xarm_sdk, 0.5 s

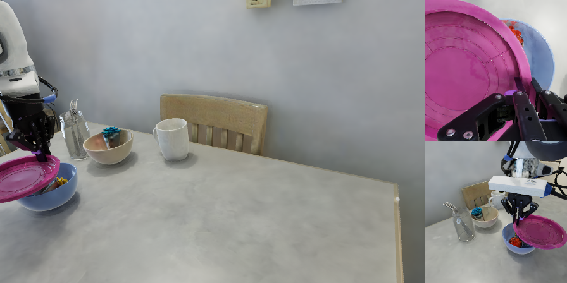R 578 211 128, -1 3 -100, 94 34 0, 11. Camera 283 -465 431, 76 46 -45, 49 -87 -8
arm.set_servo_cartesian([578.3, 211.1, 127.7, 179.7, -1.8, 110.1])
arm.set_gripper_position(107)

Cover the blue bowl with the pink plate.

arm.set_servo_cartesian([582.9, 212.4, 127.4, 180.0, -0.4, 109.3])
arm.set_gripper_position(0)
